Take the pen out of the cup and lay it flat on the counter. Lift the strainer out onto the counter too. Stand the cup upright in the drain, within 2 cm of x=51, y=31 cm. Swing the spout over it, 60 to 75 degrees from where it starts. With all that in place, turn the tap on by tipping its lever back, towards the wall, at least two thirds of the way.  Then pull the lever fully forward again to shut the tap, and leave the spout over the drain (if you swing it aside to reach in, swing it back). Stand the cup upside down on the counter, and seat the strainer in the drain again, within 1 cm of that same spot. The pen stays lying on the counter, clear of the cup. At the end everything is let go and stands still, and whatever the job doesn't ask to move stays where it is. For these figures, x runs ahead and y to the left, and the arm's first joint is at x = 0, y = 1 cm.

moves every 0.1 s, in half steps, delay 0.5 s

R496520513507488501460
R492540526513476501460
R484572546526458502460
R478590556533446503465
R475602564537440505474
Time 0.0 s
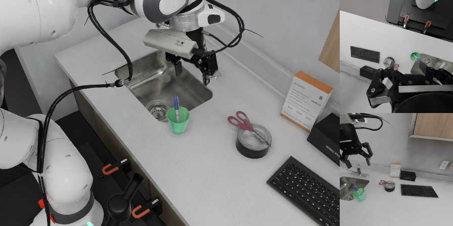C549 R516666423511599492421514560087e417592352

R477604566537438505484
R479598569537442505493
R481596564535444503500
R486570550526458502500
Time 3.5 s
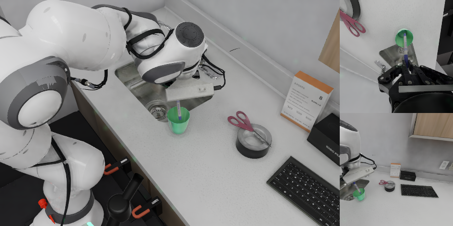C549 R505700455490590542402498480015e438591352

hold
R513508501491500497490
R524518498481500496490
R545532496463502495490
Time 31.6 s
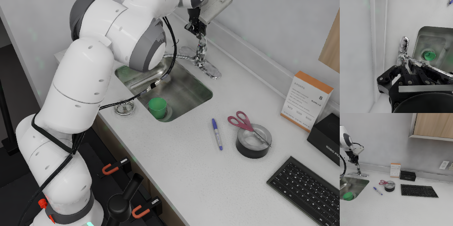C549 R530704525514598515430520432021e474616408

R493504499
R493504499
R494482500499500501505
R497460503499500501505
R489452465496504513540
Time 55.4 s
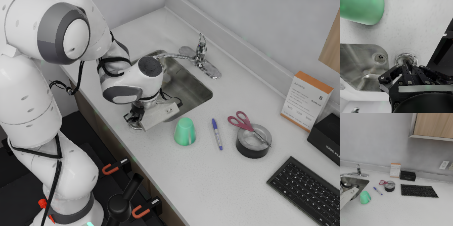C549 R471743451480595523421498439012e440592382

R504480539
R508458562
R509444566
R507438545
R502442521
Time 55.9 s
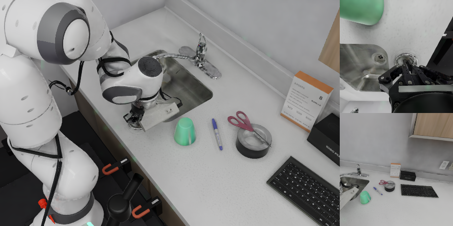C549 R471742454480595523421499439012e440592382

R500470500
R500492500
R501508499
R503504503
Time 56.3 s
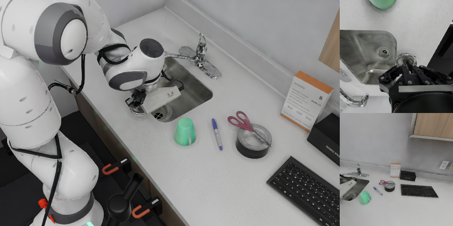C549 R473731465480595523421499439012e438591379

hold
hold
hold
hold
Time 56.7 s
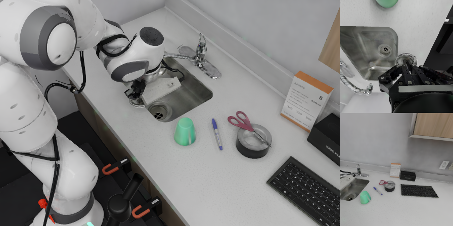C549 R473728465480595523421498439012e436591377

R520504514
R539508526
R572516549
R591520564
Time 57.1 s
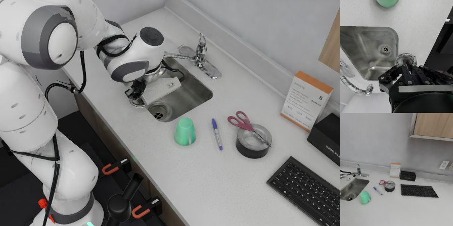C549 R473728465480595523421498439012e437591378

R601528573
R598538573
R561576560
R526608549
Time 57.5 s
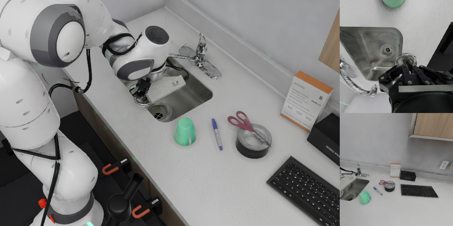C549 R480730470480595523421499439012e443593383

R494632536
R487626534
R467612543
R452602557
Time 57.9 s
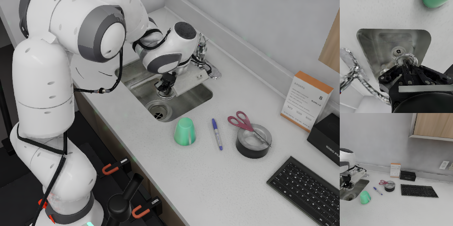C549 R499743485480595523421498439012e460604400

R445592561
R452590554
R477570530
R493554516
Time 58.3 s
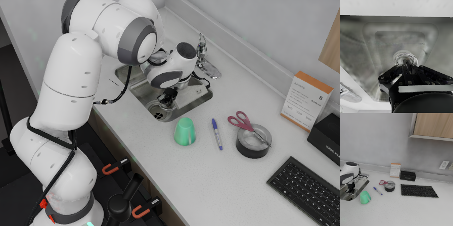C549 R496766491480595522421498439012e470617413

R504534504
R503530503
R500518503500500500514
R500506500500500500513
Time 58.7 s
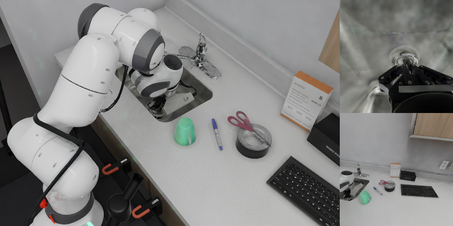C549 R486786501480595523421498439012e473633424

R499500499500500500513
R499500499500500500505
hold
hold
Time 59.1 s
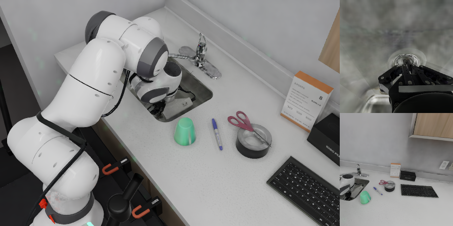C549 R486791502480595523421498439012e474638427

hold
hold
R501476499
R503454497
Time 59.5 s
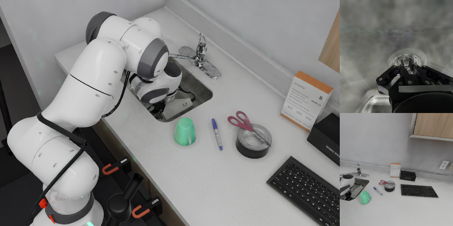C549 R486791502480595523421498439025e474637426

R516420480
R530406462
R549402442
R557404436
R548398443500498500540
R534388455500498500540
R520378464499500501540
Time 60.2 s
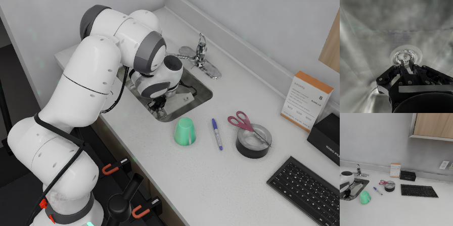C549 R491774497480595523421499439025e472625418

R519378465499500501540
R520386470499500501540
R515394475499500501533
R507422484499500501524
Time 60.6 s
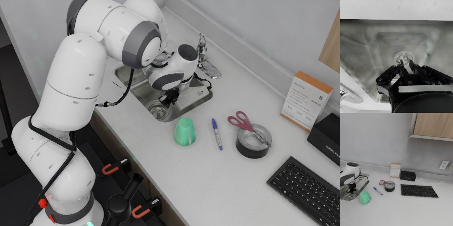C549 R501755487481595524421499438036e469611406

R504444490499500501516
R501480496499500501507
R501496499
hold
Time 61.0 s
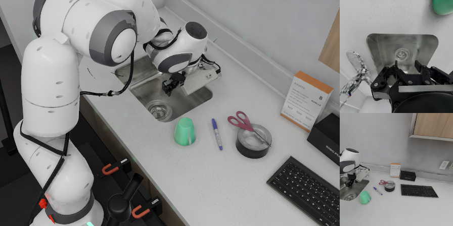C549 R505730482480595523421499438071e459600394

hold
hold
hold
hold
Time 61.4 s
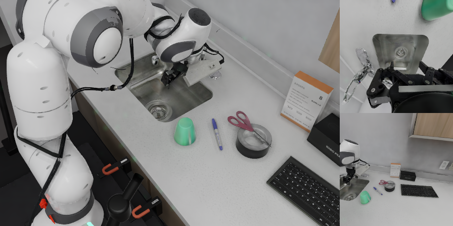C549 R505724480480595523421498438086e455597389

hold
hold
hold
hold
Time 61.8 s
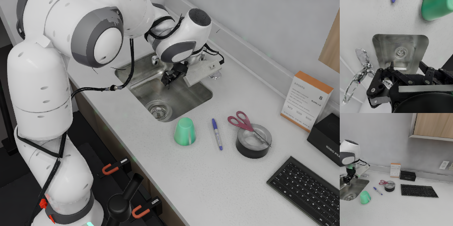C549 R505724480480595523421498438086e455597390

hold
hold
hold
hold
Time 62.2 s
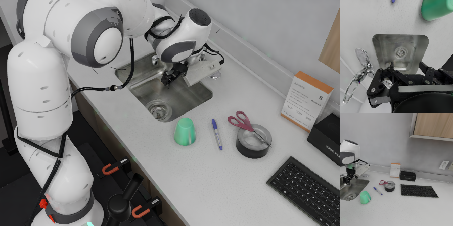C549 R505723480480595523421498439086e455597390

hold
hold
hold
hold
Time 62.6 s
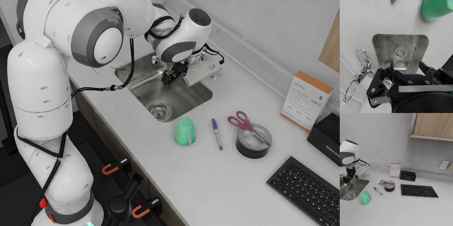C549 R505723480480595523421498439086e455597390

done
